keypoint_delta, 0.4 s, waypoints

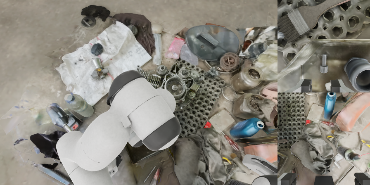R 443 668 -81, 1 100 0, 82 -1 -57, 77. L 32 1035 117, -9 99 -6, 48 -1 -88, 25. Camera 1113, 0 95 33, 100 0 0

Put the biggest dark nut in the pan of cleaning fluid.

L453443556511492467474495447
